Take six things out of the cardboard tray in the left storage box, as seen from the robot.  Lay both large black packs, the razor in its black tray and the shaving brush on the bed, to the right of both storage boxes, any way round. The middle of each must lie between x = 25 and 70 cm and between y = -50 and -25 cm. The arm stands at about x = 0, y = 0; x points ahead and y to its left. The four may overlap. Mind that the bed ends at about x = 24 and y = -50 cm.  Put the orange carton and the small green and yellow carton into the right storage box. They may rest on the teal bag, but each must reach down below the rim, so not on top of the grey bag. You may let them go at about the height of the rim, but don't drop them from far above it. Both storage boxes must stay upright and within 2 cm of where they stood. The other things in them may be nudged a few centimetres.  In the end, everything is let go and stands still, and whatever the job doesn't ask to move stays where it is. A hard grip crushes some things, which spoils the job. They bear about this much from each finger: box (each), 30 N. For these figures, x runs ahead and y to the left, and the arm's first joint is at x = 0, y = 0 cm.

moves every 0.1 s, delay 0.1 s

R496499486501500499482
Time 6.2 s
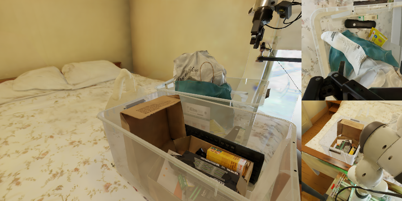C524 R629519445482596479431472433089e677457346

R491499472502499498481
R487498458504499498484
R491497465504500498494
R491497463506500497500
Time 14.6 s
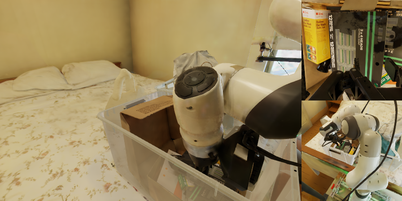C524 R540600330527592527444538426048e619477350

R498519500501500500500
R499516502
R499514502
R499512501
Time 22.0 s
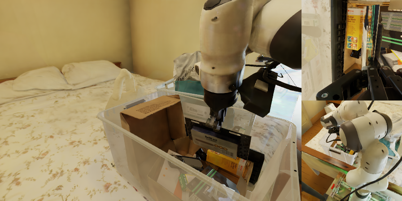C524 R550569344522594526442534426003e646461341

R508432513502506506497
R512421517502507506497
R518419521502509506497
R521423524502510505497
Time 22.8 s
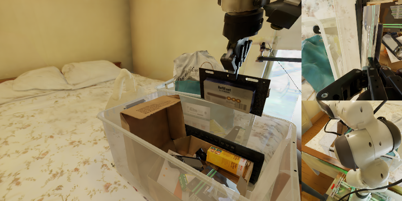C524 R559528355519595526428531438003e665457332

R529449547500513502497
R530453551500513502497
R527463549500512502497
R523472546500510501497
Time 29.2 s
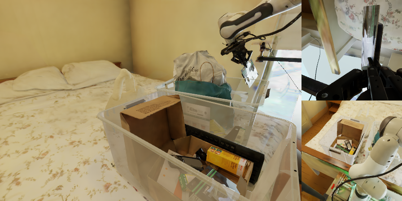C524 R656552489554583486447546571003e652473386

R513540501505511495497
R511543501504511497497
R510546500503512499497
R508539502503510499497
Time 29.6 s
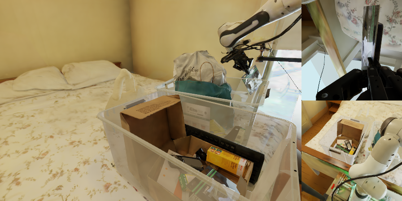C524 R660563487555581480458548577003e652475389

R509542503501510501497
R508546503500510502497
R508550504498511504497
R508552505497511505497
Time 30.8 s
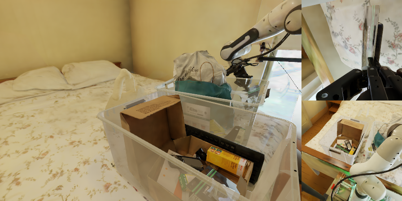C524 R664591483536583458470553579003e653487402

R501516505496502502497
R501516505497502502497
R502516505497502502497
R502516504497502502497
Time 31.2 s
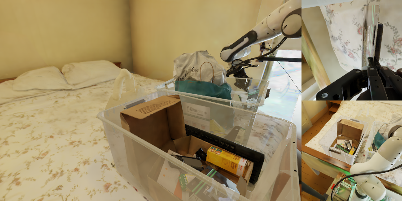C524 R664594483532583455469555578003e654490404

R502513504
R502510504
R502508504
R502506504
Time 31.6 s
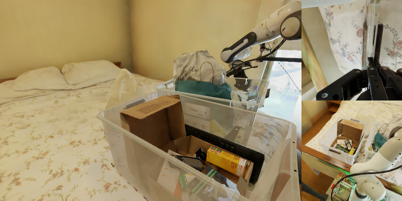C524 R664596483530583452469555577003e654492406

R502506504
R502506504
R502506504
R502504503
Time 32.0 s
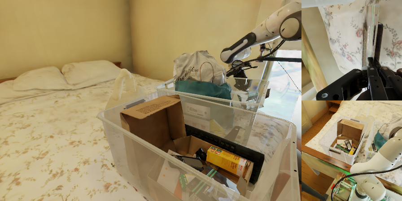C524 R664597483530583452469556577003e654493406

R502502502
hold
hold
R501498500
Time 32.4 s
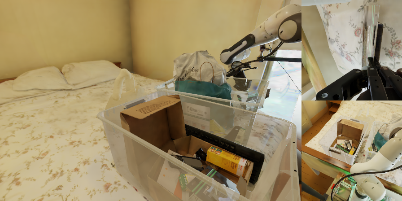C524 R664598484530582452469556577003e654494407

hold
hold
hold
hold
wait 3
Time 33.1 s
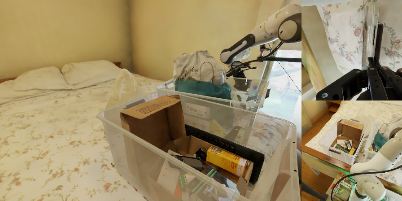C524 R664598484530582452470556577003e654494407

R501499499500499499540
R501499499500499499540
R501499499500499499540
R500499499500499499540
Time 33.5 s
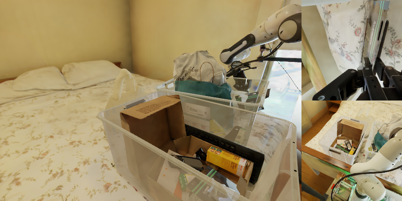C524 R664598484530582452470556577020e654494407

R500500499500500500534
R500500499500500500525
R500500499500500500516
R500500499500500500507
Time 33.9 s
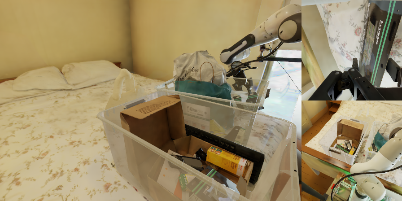C524 R664598484531582452470556577055e654494407

hold
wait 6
R498507505501500500500
R495515512502500501500
R493524517504499502500
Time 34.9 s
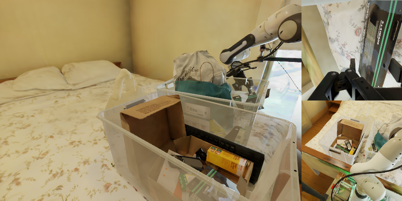C524 R664598484531582452470556577059e654494407

R492533523506499503500
R491539526507499504500
R491539525507500504500
R491535522507501505500
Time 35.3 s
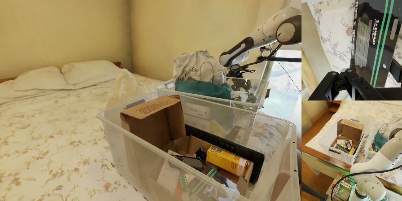C524 R664604487531584456468553578059e653496409

R489526523506501505500
R488517523506501505500
R487512523505501505500
R487510523505501505500
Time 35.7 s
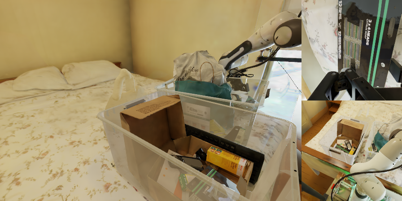C524 R663609490531586459467550580059e653499410

R487510523505501505500
R487511523505501505500
R487512522505501505500
R488512520504501505500
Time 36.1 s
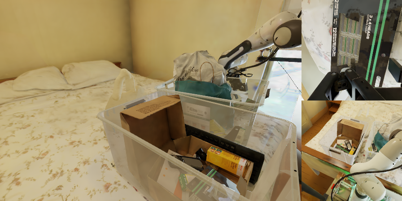C524 R662609493530588462466547582059e653499410

R489512518503501505500
R490512515503501505500
R491512514502501504500
R492512513502501504500
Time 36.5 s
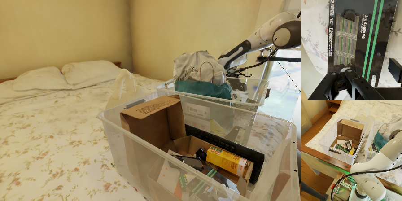C524 R661609495529588463466546582059e653500411

R492511513502501504500
R494510511502501504500
R496507508501501503500
R498504505
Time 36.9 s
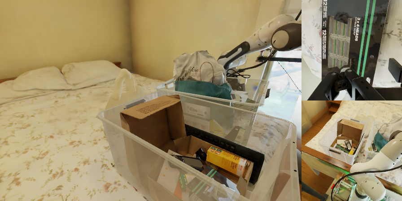C524 R659611497527589464466544583059e653502412

R499500503
hold
R499498499
R500498497
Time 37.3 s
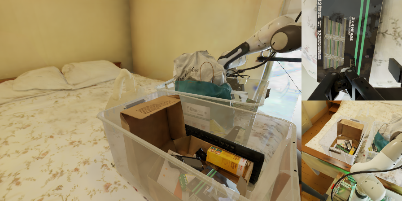C524 R659612499525590465466542584059e653504413

R500499497
R501499497
R501499497
R501499497
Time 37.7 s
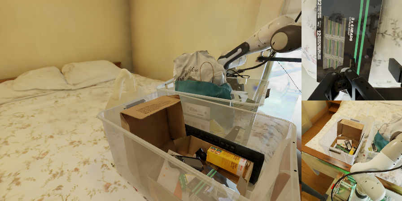C524 R659612499525590465465542584059e653503412

R501499497
R501499497
R501484493502500499500
R501469490504499499500
R500454488506498498500
R500443487509497497500
R500438485511496497500
R500438481512495496500
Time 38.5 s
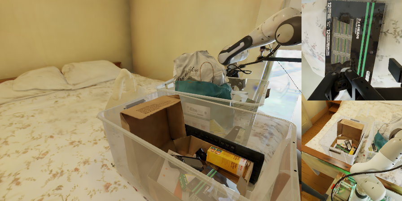C524 R657601498525592469464539585059e653495407

R498439476512494496500
R496439472513494496500
R492439467513493497500
R489438462512492498500
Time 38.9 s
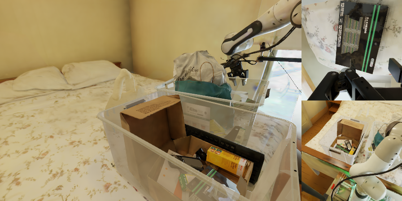C524 R654582494528594479459531586059e653480395

R486439456511490499500
R483440453510489499500
R480445449509488500500
R478449447508487500500
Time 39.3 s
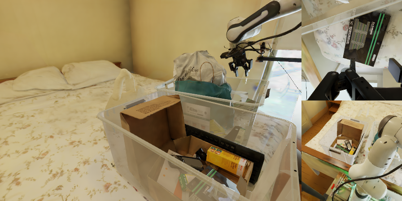C524 R648563484530595490450525583059e657467378

R475454444507487500500
R474456441505486500500
R477464444503487499500
R481470449503488499500
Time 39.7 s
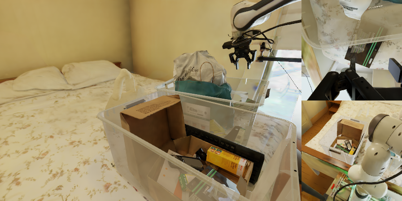C524 R638549469528596498439520576059e663460362

R485475454502489499500
R493484468502492498500
R493486469501492498500
R491486468501491498500
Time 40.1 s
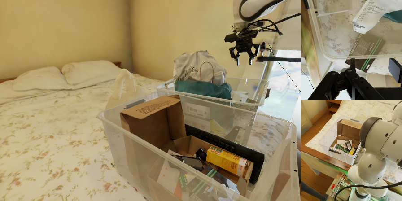C524 R630541457526596501431518570059e668457351

R486483463500489498500
R490486470501491498500
R488486468501491499500
R487487466501490499500
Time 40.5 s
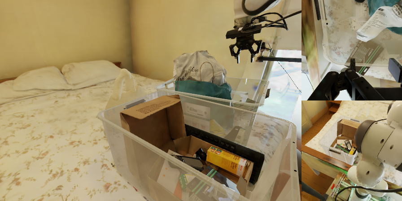C524 R625536449526596503425519564059e671457346

R484487462500489499500
R488490469500491499500
R486491467500491500494
R484492465499491500494
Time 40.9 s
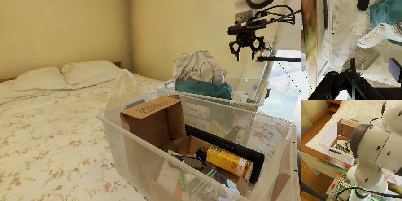C524 R619532440526596505420519557058e674456341

R480492460498489501495
R484494468499492501500
R483495467499491501500
R483497465498490500500
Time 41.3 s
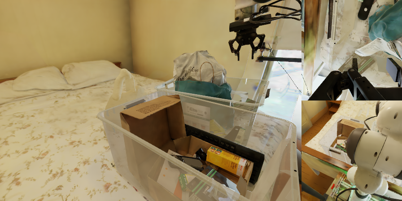C524 R613529430525597506415519549052e676457338

R479498460498489500500
R484499467498491500500
R483500467498491500500
R482501465498490500500
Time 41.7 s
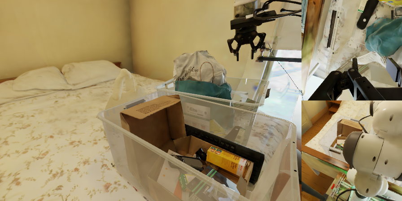C524 R606528421525597507410520539052e678457335

R479502461498488500500
R484502468499491500500
R484504468498490500500
R483507467498490500500
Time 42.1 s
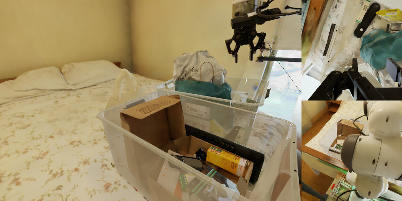C524 R599528411524597507407521529052e678457334

R479509463497488500500
R484507470498491500500
R482509470499490500500
R481512469498490500500
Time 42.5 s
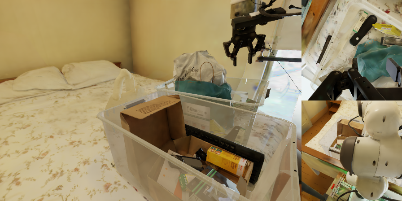C524 R592530401523597507404522518052e678457333

R477515466498488500500
R480514473499491501500
R478517475499490501500
R475520475498489501500
